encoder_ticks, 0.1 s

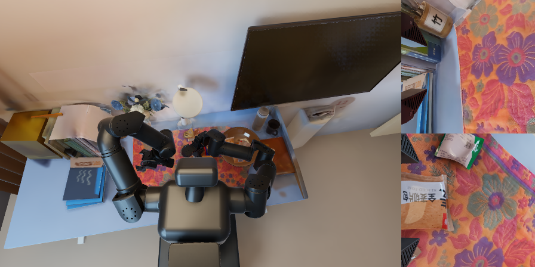R joints -52 -30 75 -113 9 34 82, 301 51 38, -26 28 -92, 72 69 1, 106. L joints -141 18 -142 -142 129 77 40, 269 327 178, 31 63 -71, -95 22 -23, 67. Camera -154 -27 1282, 47 1 -88, 0 -100 -1
1453,1705,2899,764,2147,2432,2983,106,446,2249,432,428,3521,2926,2503,67

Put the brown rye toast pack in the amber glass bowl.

1462,1712,2909,783,2152,2418,2971,106,446,2249,432,428,3521,2926,2503,69
